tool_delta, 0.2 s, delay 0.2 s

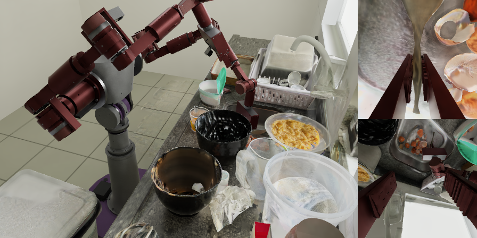R 185 461 1091, 48 87 14, -27 0 96, 59. L 354 943 1251, -1 100 0, 26 0 -97, 9. Camera 975, 0 56 83, 100 0 0

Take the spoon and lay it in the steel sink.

R501499503500500500499 L500500509500500500516
